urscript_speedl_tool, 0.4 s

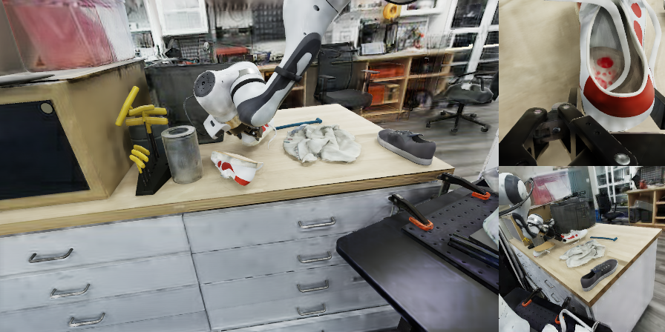R -25 332 863, 27 69 67, 92 1 -38, 67. Camera 384, -3 47 88, 100 7 0

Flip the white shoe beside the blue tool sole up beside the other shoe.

speedl(in_tool([-0.001, 0.001, -0.001, 0.00, 0.00, 0.00]), a=5)
rq_move(179)
